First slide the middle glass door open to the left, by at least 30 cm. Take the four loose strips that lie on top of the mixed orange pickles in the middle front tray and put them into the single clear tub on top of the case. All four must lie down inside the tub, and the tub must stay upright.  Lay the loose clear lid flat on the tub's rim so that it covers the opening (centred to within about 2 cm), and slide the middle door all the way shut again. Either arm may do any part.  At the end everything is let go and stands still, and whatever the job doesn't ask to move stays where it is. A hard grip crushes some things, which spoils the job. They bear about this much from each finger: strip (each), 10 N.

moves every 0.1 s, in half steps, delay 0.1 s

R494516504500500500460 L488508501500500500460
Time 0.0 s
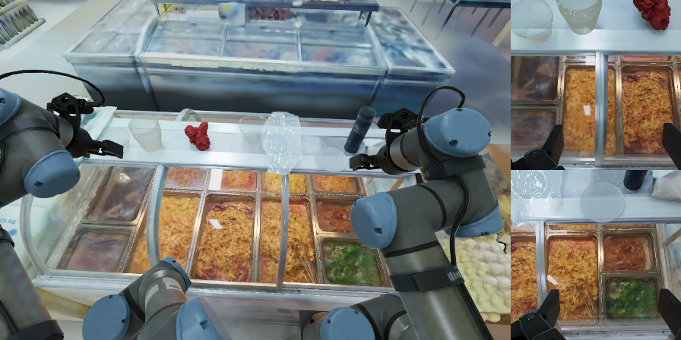C552 R584633355504588548600499493087 L400634367503588547600499497088

R486534509498500500460 L474516501500500500460
R471572522496500500460 L454528502500500500460
R459598528494500500460 L446534503500500500460
R448628537492500500460 L416556504500500500460
R446636539492500502460 L392570508500500500460
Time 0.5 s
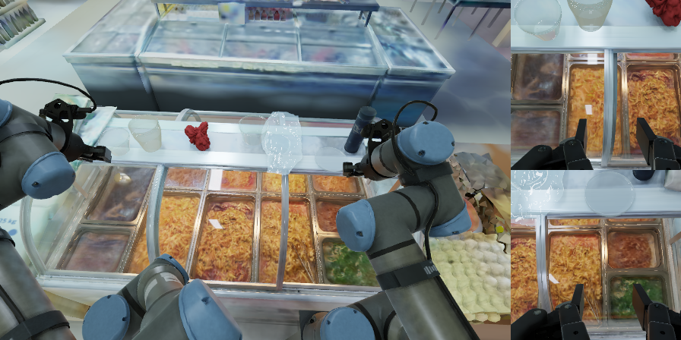C552 R578647359504589545600499493039 L391640368502588547600499497042

R444642541492500502467 L370584509498500500463
R444642541492498502483 L368584509498502500478
R442642541492498500493 L368586507500502500492
R442642541492500500500 L368584507
R442642539492500500500 L370584507
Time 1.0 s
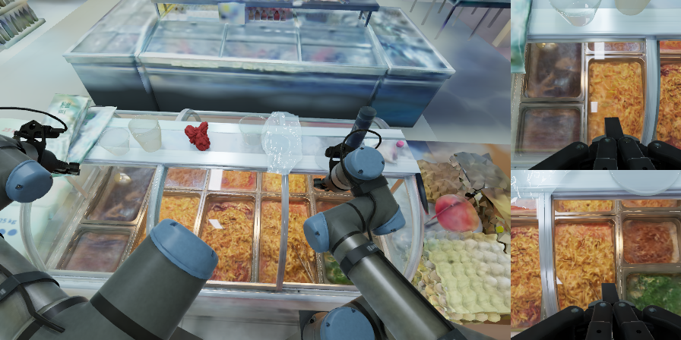C552 R565679369503592540600500494000 L363658369502589546600500496001

R442642539490500501500 L368584507
R448636539492498500500 L368586507
R452628537492500500500 L368586507
R469606530 L366584507498500500500
R479588525 L368582507
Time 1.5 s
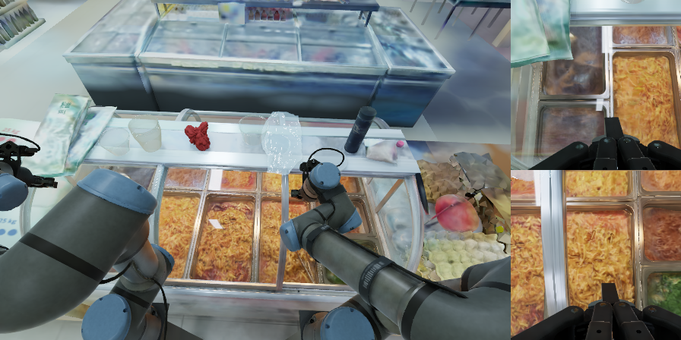C552 R554710377502594534600500494000 L333678371503589546600499496001

R489566521 L366582507
R491558520 L368584507
R483534513 L366584507
R472520507 L368584507500502502500
R462504504 L368582507
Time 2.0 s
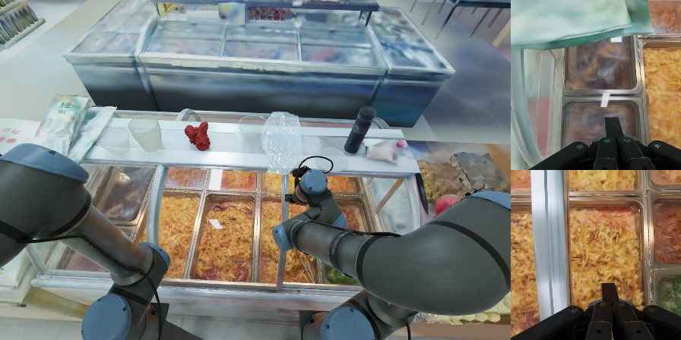C552 R550723382502594533600500494000 L302697373503589546600499496001

R462502504 L372582507
R436498505 L398566505
R410500507 L422550504
R366500509 L450532503
R354500510 L456528502
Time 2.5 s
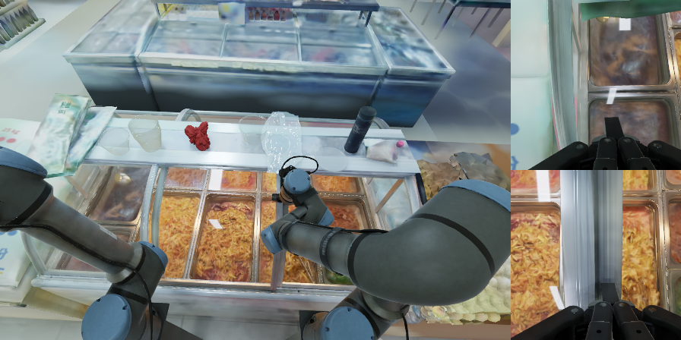C552 R536724383502594533600499494000 L279712374502589545600500495001

R338498508 L476516501
R340500508 L488506501
R338500508
R340500508
R340500508
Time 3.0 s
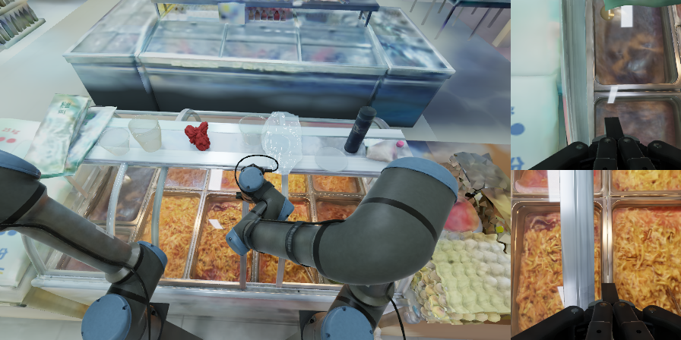C552 R500724385502594533600500494000 L275714374502589545600500495001

R340500508
R340500508
R340500508
R342500508
R344502508
